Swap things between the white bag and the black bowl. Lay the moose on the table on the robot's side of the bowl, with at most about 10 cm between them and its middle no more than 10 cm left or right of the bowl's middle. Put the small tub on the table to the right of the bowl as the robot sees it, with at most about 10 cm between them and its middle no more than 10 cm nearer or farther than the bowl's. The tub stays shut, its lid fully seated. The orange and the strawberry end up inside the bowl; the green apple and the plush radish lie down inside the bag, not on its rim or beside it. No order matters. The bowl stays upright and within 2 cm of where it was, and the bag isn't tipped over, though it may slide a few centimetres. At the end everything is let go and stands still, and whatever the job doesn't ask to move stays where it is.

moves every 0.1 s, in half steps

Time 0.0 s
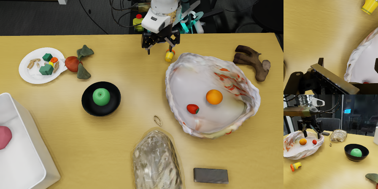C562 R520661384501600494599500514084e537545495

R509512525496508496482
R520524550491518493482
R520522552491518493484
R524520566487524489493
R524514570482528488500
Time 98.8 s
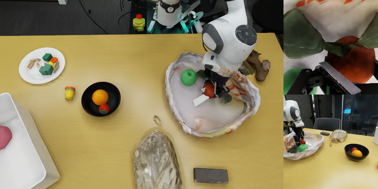C562 R581695359500600500536500407066e538562446

hold
hold
hold
R498498500500500500519
R498498500500500500519
R498498500500500500519
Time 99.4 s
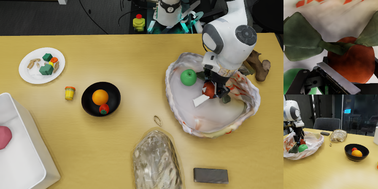C562 R581695358500600500536500407075e538562446

R498498500500500500513
R498498502500500500505
hold
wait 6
R507458507
R514416514
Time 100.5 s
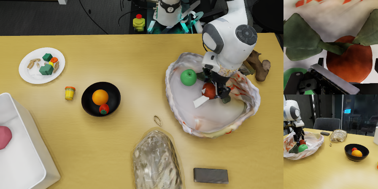C562 R581694358500600500536500407084e538561447

R536406532500494500500
R552406550502488502500
R551430558504484502500
R554452568504478502486
R559468574504474500486
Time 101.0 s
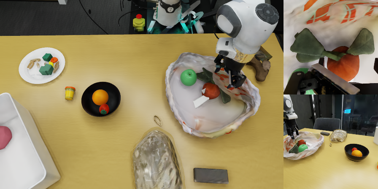C562 R591680363500600498543498410078e542556456

R554478568504474500488
R561480571504470502500
R563480571504466502500
R558482566504468502500
R563482569504466500500
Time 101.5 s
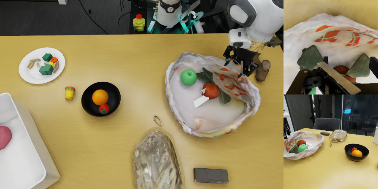C562 R603677373500600498558499419070e546553461

R565484571504464500500
R558486566504466500500
R560486567504464502500
R562486567504462502500
R558486562504464502500
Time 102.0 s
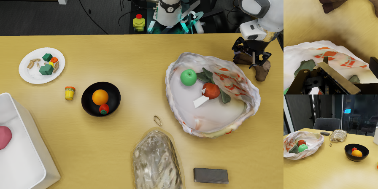C562 R615676383500600499574499433070e549552464

R562486565504464502500
R564486567502462502500
R558488562502466502500
R560488565502464502500
R562486565502464502500
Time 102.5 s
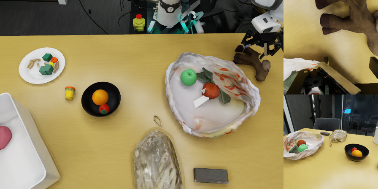C562 R628674394501600499587499450070e552551466

R555486558502468502500
R555486556502470502500
R550488548502474502500
R543488541502476502500
R536488532502480502500
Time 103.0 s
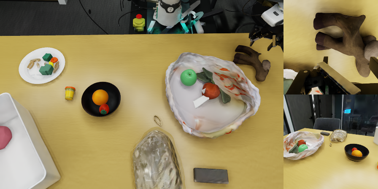C562 R638673403501600499593499464070e554551467

R531488525502484502500
R526490519502486502500
R524490515502488504500
R524492513502488504500
R524492513502490502500
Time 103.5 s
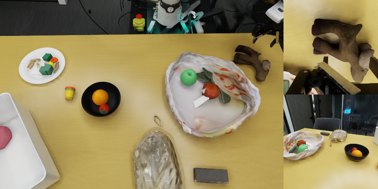C562 R642672407500600499595499470070e555551468

R521494510504492502500
R521496510504492502500
R523496509504492502500
R521496510504492500500
R519496508504494500500
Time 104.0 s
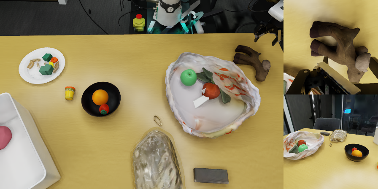C562 R644672408500600499596500472070e555551468

R515496504
R512496503
R512496503
R512496503
R510498501
R506498499
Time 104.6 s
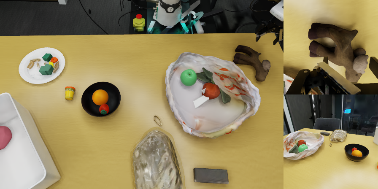C562 R645671409500600499596500473070e555552467

hold
hold
hold
hold
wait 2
R497528490500504500500
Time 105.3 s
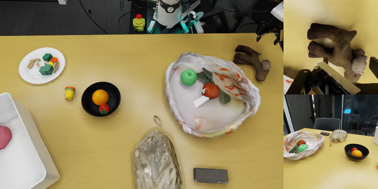C562 R646672409500600500597500474070e555553465

R496554482500508500500
R496578480500512500500
R502592482502514498500
R509594489502512496500
R514588496502508496500
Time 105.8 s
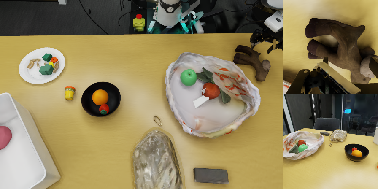C562 R643683405498600501596502471070e556557457

R516562500500506496500
R514552502498506496500
R514544500498506496500
R512534499498504496500
R512534499
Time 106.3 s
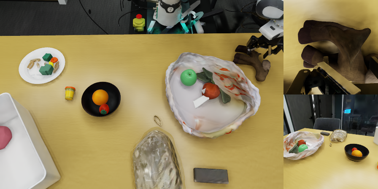C562 R644692406499600502596502470070e557561450

R512532499
R512530499498504498500
R512524499498506498500
R512524499498506498500
R510524499498504496500
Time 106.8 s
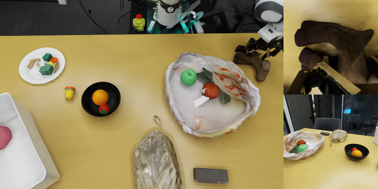C562 R644695406498600502595502470070e558562448

R510524499498504496500
R510524499498504496500
R510524501498504496500
R508524501498504496500
R508522501
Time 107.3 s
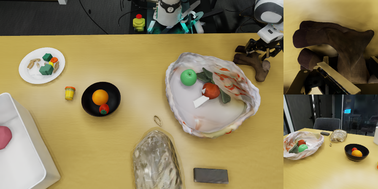C562 R644696406498600501595502470070e558563448

R508522499
R508522499
R508522499
R508522499
R506520501
R504520500
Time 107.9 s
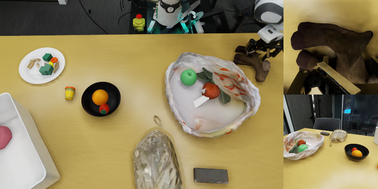C562 R645697406499600500595501470070e559563448

R502518500
R500518500
R498516500
R500506504
R502494504
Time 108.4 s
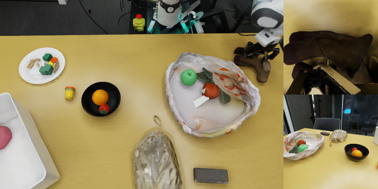C562 R645701405500600502595500469070e559565445

R502486504
R502484502
R498484500
R496484498
R496488498
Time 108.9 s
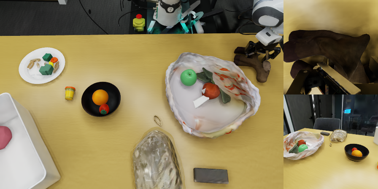C562 R646700405501600500595499469070e560564446

R494494503
R495498505
R493502507
R495502507
R495502507
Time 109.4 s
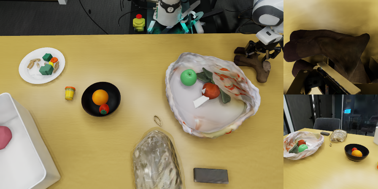C562 R645699405500600500595500469070e560564447

R496500504
hold
hold
hold
hold
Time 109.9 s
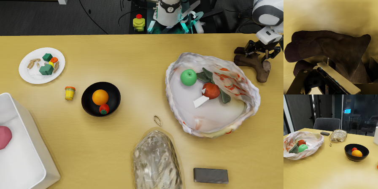C562 R645699406500600500595500468070e560564447

hold
hold
R500500498500500500460
R500500498500500500460
R500500498500500500460
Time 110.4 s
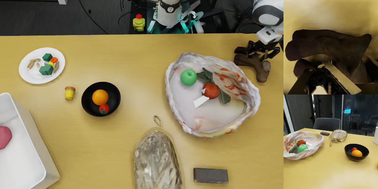C562 R645699406500600500595500468055e560564447

R500500500500500500460
R500500500500500500460
R500502500500500500460
R496508498502500502460
R496508498502500502461
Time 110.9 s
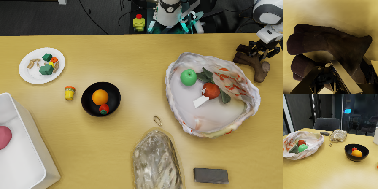C562 R646698406500600500595500469039e559563448

R496508498502500502461
R496508498
R496508498
R496508498
R496508498
R492460499
R490414499
R470376500
R459348495496498498463
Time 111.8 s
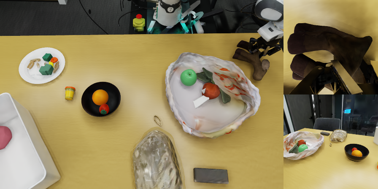C562 R643690406500600505594502467037e557560452

R431354496492498499463
R405374499488498501463
R392408503486496504490
R388434503486496504490
R400450502486496504490
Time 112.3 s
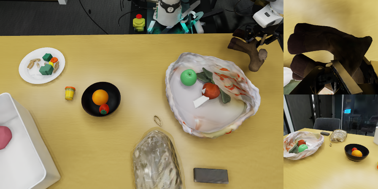C562 R628673406501600506594501466037e554549475

R403460501486498504490
R403466497488498501490
R409468495488498501490
R407472493488498501490
R407474493488498501490
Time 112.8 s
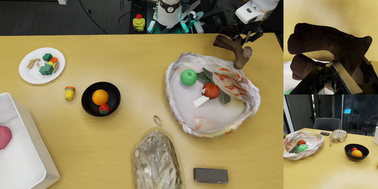C562 R610671407500600505594501465037e555547492

R415476494490498501490
R413476494490496501490
R413478496490496501490
R419478495490496501490
R417478496490498499490
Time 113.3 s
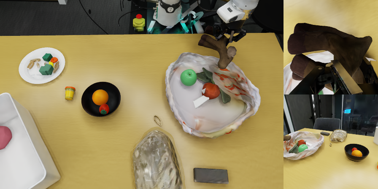C562 R593671407500600504594502465037e555547502

R415478496492498499490
R419478495492496499490
R415478494492496501490
R412480492492496501490
R416480492492498501490
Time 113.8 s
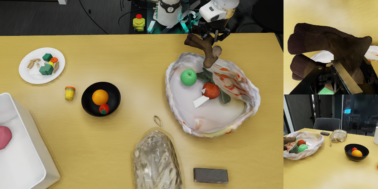C562 R577670408501600504593501464037e555547508

R412480492492498501490
R409480493492498501490
R412480492492498503490
R408480491492496503490
R406480491492496503490
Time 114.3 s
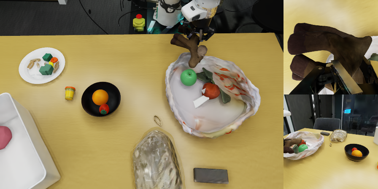C562 R561670409502600504593499462037e555548511

R408482491493496505490
R402482489493496505490
R398482490493496507490
R404482489493496507490
R400482488493496507490
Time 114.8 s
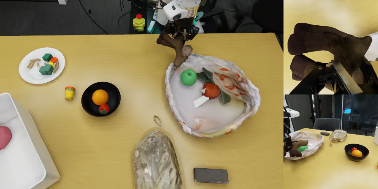C562 R544670410503600503592498461037e555548512

R398482488493496507490
R402482487493496507490
R398484486493496507490
R396484486493494507490
R401486483493494509490
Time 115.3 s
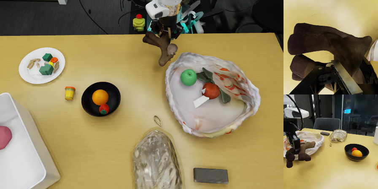C562 R528670411503600503592498460037e554548511

R397488482493494507490
R395490478495496507490
R398490474495496507490
R394490470495496507490
R390490469495496507490
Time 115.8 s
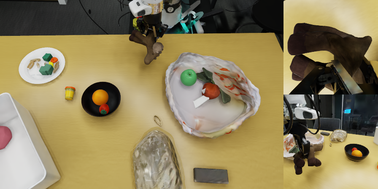C562 R512669413503600502591498460037e553547507

R394490468495496507490
R390490469497496506490
R386492469497494506490
R390492469497494508490
R386496471497494508490
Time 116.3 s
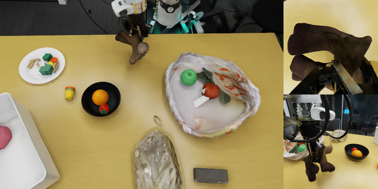C562 R496669413503600502591498459036e548546501

R384498471497496508490
R388500471497496506490
R384506471497496506490
R382512472497494506490
R386516471497494508490
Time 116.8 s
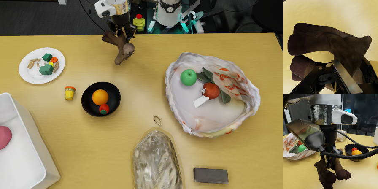C562 R480671413504600501591497458036e541545493

R388528473497494508490
R390538473499494508490
R398540474499494508490
R408554473499494508490
R418562471497494508490
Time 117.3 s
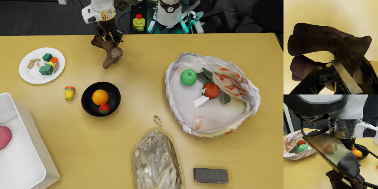C562 R466679413504600501591497458036e531547484

R432556472497494508490
R447554474499494508490
R457546473499494508490
R460538472497494508490
R465526474497494510490
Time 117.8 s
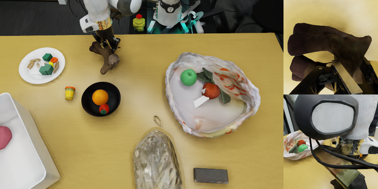C562 R462690413504600502590497457036e523550477

R467522476497494510490
R469516475497494510490
R469514477497494508490
R471514477497494508490
R471512477497494508490
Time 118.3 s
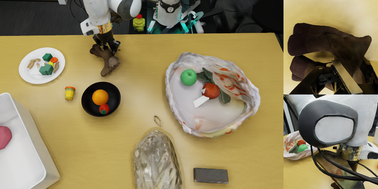C562 R462694413504600502591497458036e521551475

R471512475495494509490
R471512475495494509490
R471508475495494509490
R473504477497494508490
R473500477497494508490
